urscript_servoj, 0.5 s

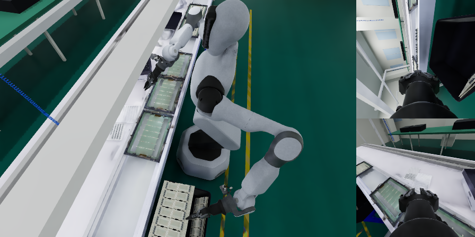R joints 32 34 -70 131 121 -24 39, 434 -12 198, 52 48 -71, 57 -81 -13, 23. L joints 153 -70 -66 -90 39 -15 -51, -17 669 93, 84 48 -26, -30 0 -95, 2. Camera 22 701 1052, 13 -52 -84, -97 -24 0
servoj([0.5535, 0.5945, -1.2237, 2.2860, 2.1199, -0.4146, 0.6789]) # right
rq_move(189) # right
servoj([2.6637, -1.2239, -1.1486, -1.5792, 0.6844, -0.2627, -0.8847]) # left
rq_move(250) # left

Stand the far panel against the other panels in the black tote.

servoj([0.6036, 0.5445, -1.2771, 2.2850, 2.0929, -0.4309, 0.6120]) # right
rq_move(187) # right
servoj([2.7832, -1.2399, -1.2320, -1.7095, 0.6949, -0.1588, -0.6068]) # left
rq_move(255) # left
